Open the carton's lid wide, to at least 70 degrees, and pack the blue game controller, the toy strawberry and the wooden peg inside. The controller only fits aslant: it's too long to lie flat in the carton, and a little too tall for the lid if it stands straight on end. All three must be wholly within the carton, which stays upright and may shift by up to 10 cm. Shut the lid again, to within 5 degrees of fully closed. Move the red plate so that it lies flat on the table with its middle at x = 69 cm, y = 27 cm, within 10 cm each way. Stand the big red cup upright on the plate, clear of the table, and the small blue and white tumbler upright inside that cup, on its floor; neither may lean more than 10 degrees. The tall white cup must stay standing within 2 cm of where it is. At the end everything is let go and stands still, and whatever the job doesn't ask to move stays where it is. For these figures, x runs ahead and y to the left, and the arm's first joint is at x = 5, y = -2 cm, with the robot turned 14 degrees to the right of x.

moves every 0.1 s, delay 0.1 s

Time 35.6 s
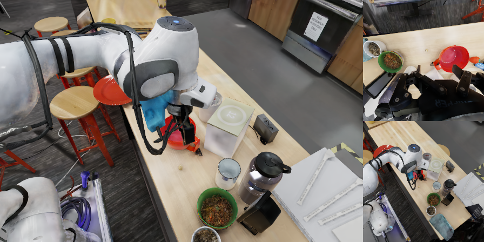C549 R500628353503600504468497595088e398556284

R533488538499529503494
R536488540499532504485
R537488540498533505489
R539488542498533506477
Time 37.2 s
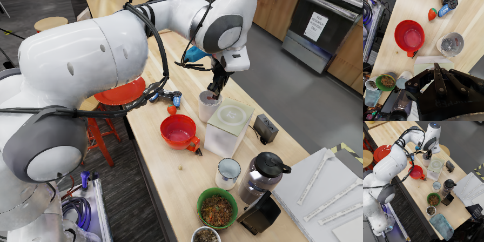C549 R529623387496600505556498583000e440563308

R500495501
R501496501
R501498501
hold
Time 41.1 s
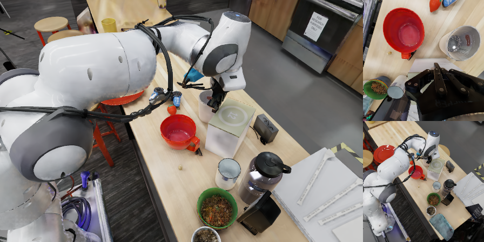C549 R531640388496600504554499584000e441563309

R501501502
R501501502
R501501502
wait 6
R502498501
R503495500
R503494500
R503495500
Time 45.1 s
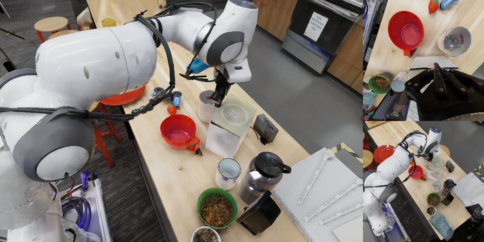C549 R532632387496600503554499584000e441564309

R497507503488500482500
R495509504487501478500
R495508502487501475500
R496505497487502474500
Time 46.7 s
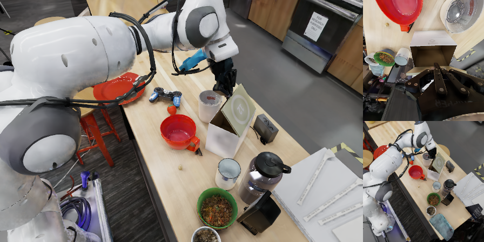C549 R542620380534592478554500584000e436562309

R522478479502499503500
R524485479502499503500
R527491479502499503500
R526496483
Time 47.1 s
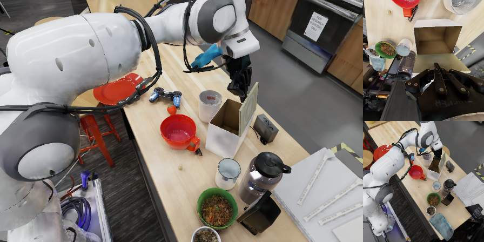C549 R550612371532592479555500584000e438562308

R529502481
R529506482
R523507487502498502500
R521509490503498501500
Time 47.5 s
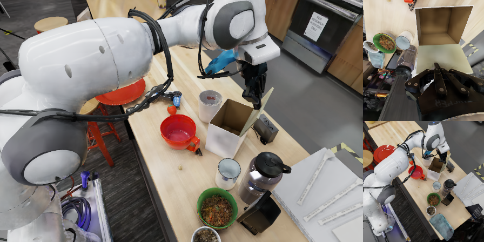C549 R558613363530593479555501584000e441563307

R519510493503498501500
R518510495503498500500
R516509496503498499500
R513506500503498499500
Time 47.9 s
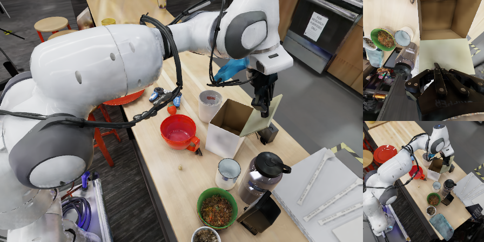C549 R563616358528594480555502584000e444564307

R511505501502499499500
R509505503
R509506503502498499500
R510506502503498499500
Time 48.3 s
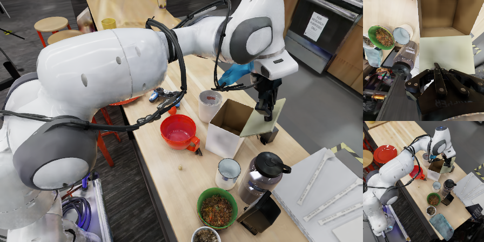C549 R565618356528594479555502584000e445565307

R511507502503498498500
R510506502503499498500
R507505503502499498500
R505503504
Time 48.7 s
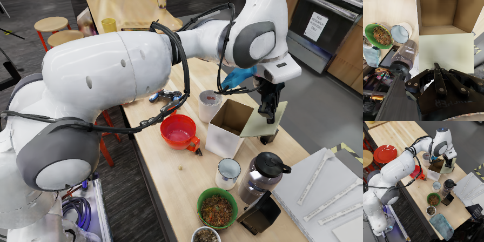C549 R567619355528594480555502584000e446565307

R504501505502498499500
R503501505502498499500
R503500505502498498500
R503500505502499498500
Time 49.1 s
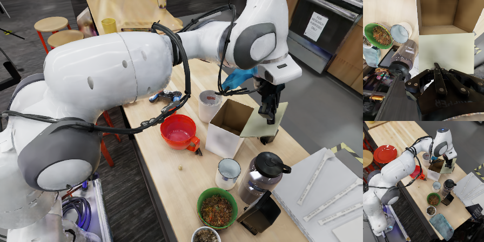C549 R568620355528594480554502584000e447565307

R502501504
R501502502
R500502501
R499502500
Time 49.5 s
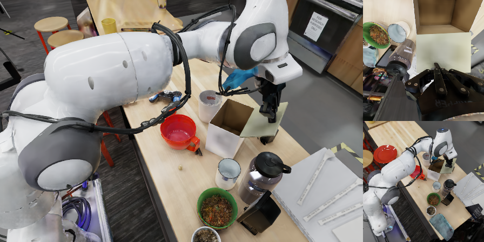C549 R569619356529594482554500584000e447565307

R498501500
R498501500
R498500500
R498499500
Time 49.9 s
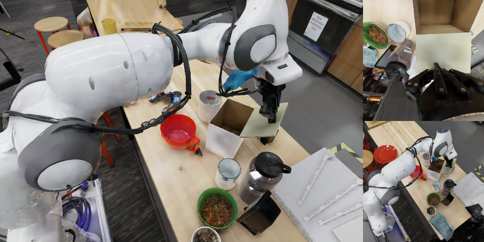C549 R569620356529594482554500584000e447565307

R498499499
R498499499
R498499499
R498499499
R498499499
R498499499
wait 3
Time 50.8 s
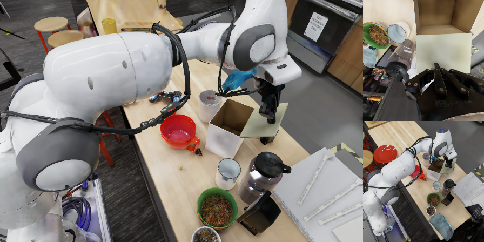C549 R568620356529594482554500584000e446565307

hold
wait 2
R490498502501500502500
R479496504503500504500
R458494504504500507500
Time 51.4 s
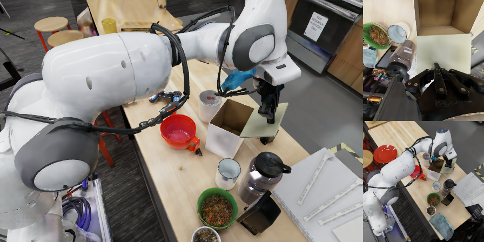C549 R567620357528594483554499584000e444564306

R441493502505500510500
R423496494505502511514
R413500487506503511500
R408507479506504511506
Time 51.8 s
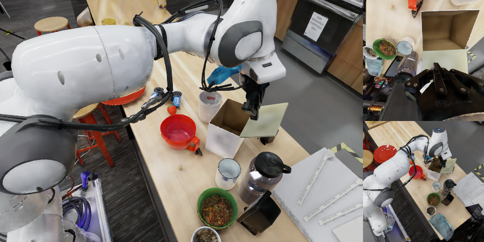C549 R553619360521597489554498584008e437561303

R406513473505505511500
R408522471506506511500
R410528471506507512505
R420540474505507509510
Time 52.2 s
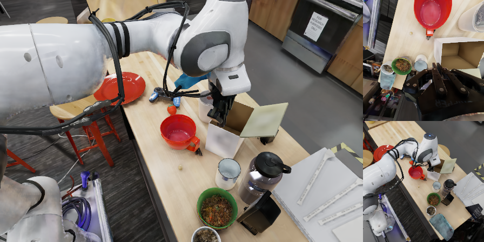C549 R523624354507600496558499581011e417556295

R430548477504506506508
R444559482503505503508
R453567487502504501505
R465565492502503500505
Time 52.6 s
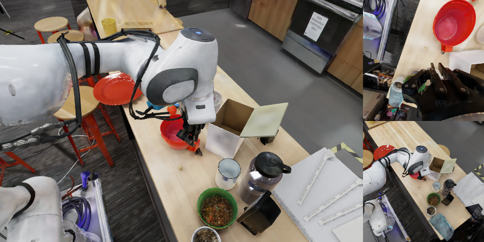C549 R505640348501600499562500579024e404555289

R473560497
R484543501
R491529503
R497512506
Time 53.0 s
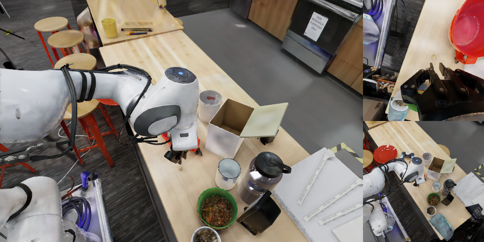C549 R499657345500600499562500578024e400556287

R499502508
R501496509
R501494509
R501494509
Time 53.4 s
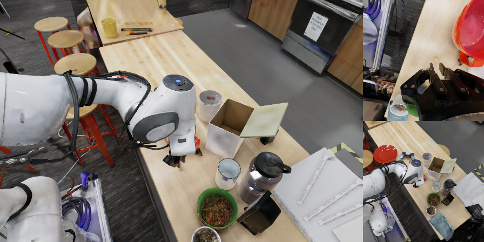C549 R498660345501600500562500578024e400556287

R500494509
R501495508
R502495506
R503496503
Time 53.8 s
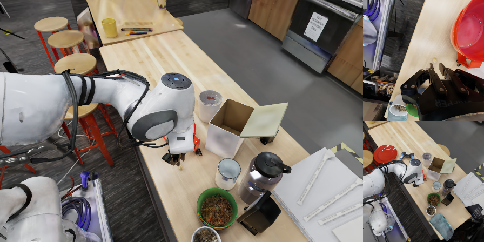C549 R498659346501600500563499578024e400556287

R502498501
hold
hold
hold
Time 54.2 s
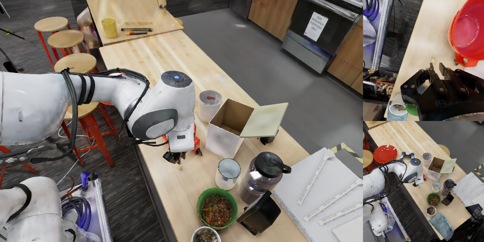C549 R499658347502600501563498578024e400556287

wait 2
R500510500
R501518500
R502524500
R503526500
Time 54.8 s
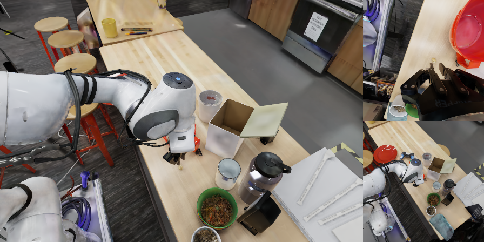C549 R498660347500600500563500578024e401556288

R503525500
R503521500
R502515500
R502513499
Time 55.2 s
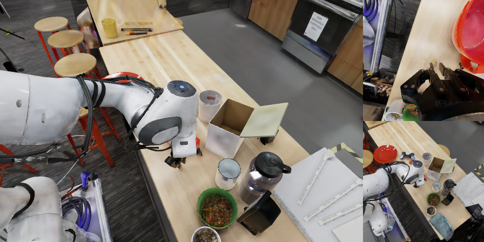C549 R499666347499600500563501577024e405555289

R502512499
R501513499
R501513499
R501512499
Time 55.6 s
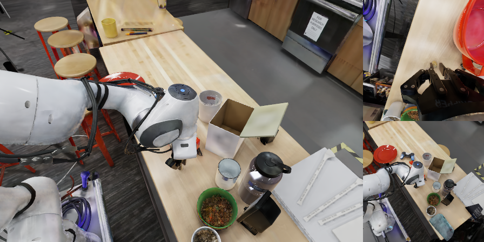C549 R499669347499600500563501577024e407555290

R501509499
R501507499
R501505499
R501504499
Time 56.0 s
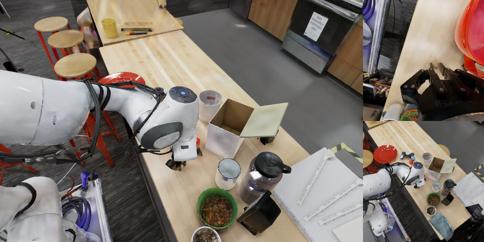C549 R499671347499600500563501577024e408555290

R501504499
R501504499
R500503498500500498476
R499502498500500499476
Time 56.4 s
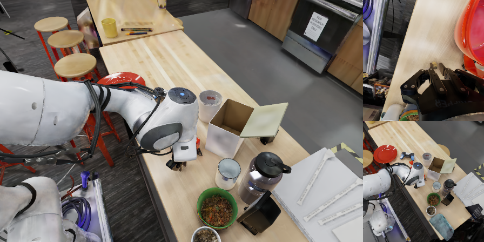C549 R500671347500600501563500577023e408555291

R499500498500500499479
R500499498500500499488
R500499498500500499488
R499499498500500500488
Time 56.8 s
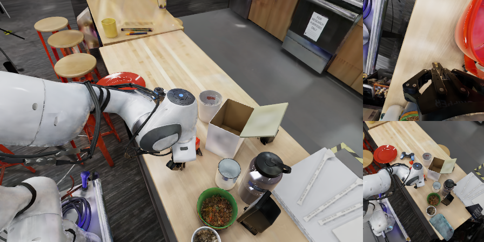C549 R499672348500600501563499578012e408555291

R499499498
R499499498
R500499498
R500499498
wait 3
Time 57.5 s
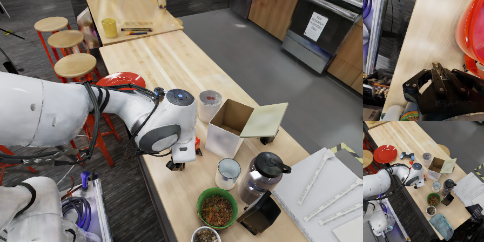C549 R499672347501600501563499577012e407555290

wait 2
R499488500
R498477499
R496457498
R496441497
R498425495
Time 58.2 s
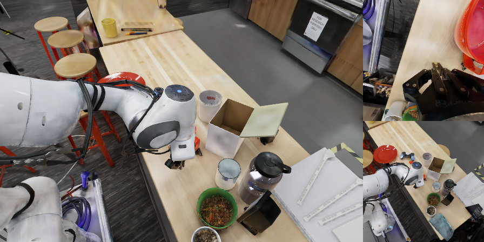C549 R498664346501600500564499577012e402556288

R500416492
R508418484501498500490
R516423477501497501490
R528437467500495501490
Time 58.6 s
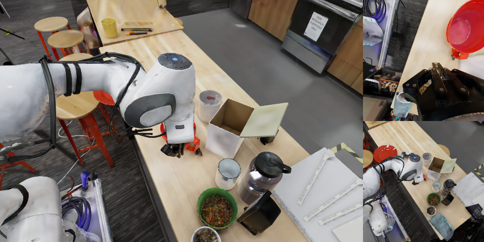C549 R498643343502600501564498577012e394557285

R538449460499494502490
R544464464499494502490
R548474472499494503490
R551482492498494503490
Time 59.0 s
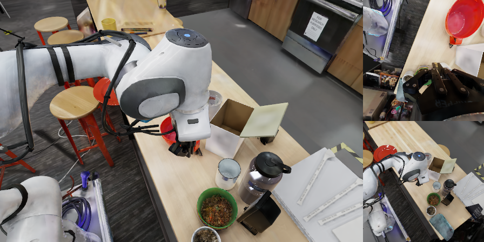C549 R506626332503600502561496579012e394557283

R553487508498494503490
R556493531498494503490
R559496548498495504490
R557500564497496504490
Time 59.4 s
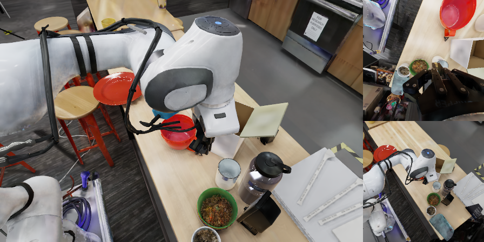C549 R518621333504600503558496581012e404556287

R555503576498497504490
R552506583498498503490
R551507584498499503490
R547506577498500503490
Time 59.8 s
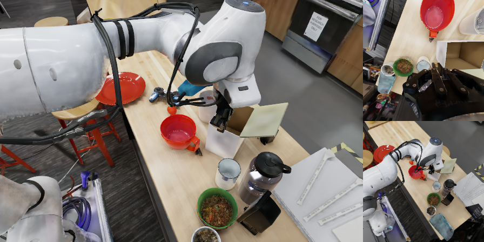C549 R531621354503600503554496584012e423556296

R545506570497501503490
R539512555497501502490
R533518544497501502490
R524523529
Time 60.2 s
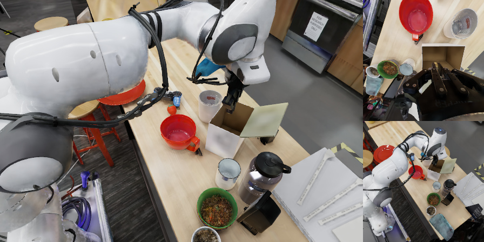C549 R540623372501600503553497585012e439561305

R517524519
R512518511
R509511508
R508506507
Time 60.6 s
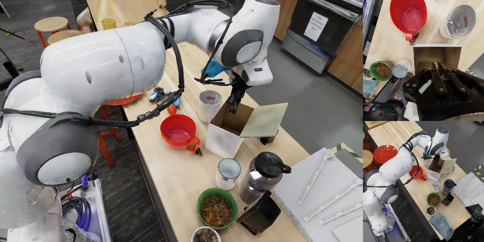C549 R543628377499600502553499585012e445565308

R508504507
R507505507
R506506506
R505506504
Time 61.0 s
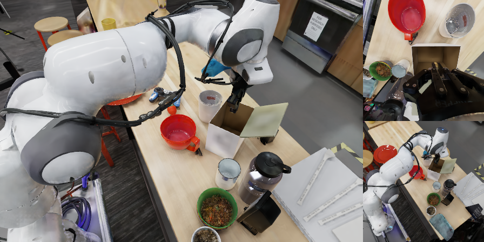C549 R544628378500600501553499585012e446565309

R504503501
R502501499
R500498498
R498497498
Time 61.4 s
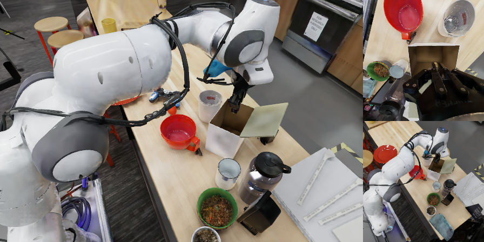C549 R546630379500600500554500584012e447567311

R498498499
R498499499
R498500499
R498500499
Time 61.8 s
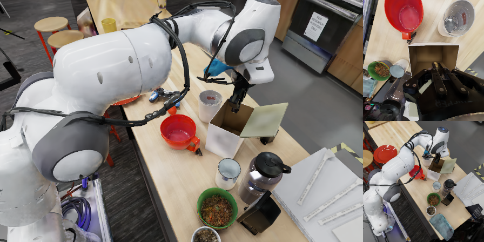C549 R546629379500600500554500584012e447567311

R498500499
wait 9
R495510498499500503490
R492519496497499507490
R488530496495499511490
R488538497494498515490
R490544499494498517490
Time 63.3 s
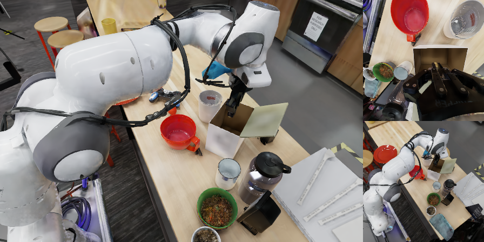C549 R542634376493600495554507584012e448568311

R493546502494498518490
R498545505497498514490
R502544507499498510490
R505542508501498506490
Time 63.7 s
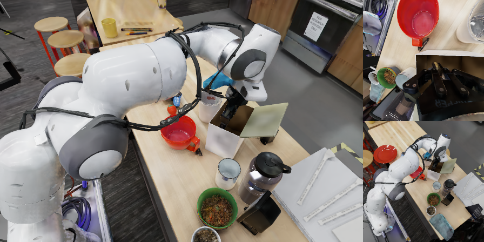C549 R537649374477596487551523583012e454572314

R505541508502498503490
R506537508503498501490
R506534508503499500490
R506529507503499500490
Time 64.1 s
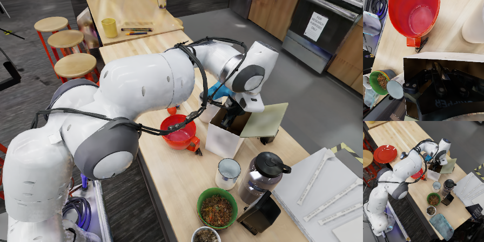C549 R536659374474596486550526583012e457575316

R506526507503499500490
R507523507503499499490
R507521507503499499490
R507516507503499499490
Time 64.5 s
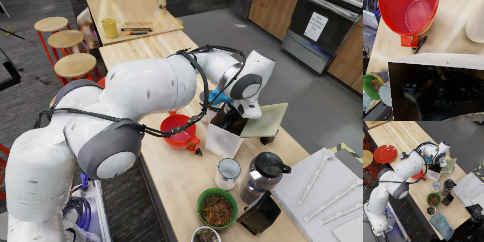C549 R536665374474595486550526583012e458576316

R506512506503499499490
R507508506503499499490
R507506506503499499490
R507506507503499499490
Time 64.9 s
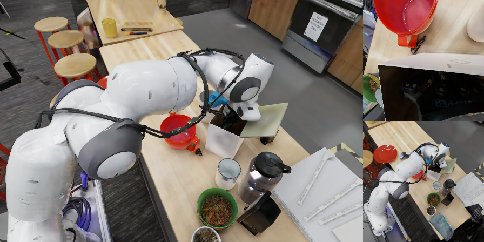C549 R536667374474596486550526583012e458576316

R507506507503499500490
R505505506503499500514
R504505504502499500511
R503503503501499500511
